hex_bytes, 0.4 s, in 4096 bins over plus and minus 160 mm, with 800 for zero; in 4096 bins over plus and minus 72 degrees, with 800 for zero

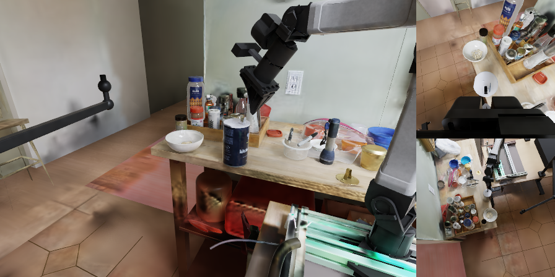R 132 173 626, -41 80 44, 72 -1 69, 0. Camera 363, 0 38 92, 100 0 0

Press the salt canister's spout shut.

8048018107FF8027F5FFF
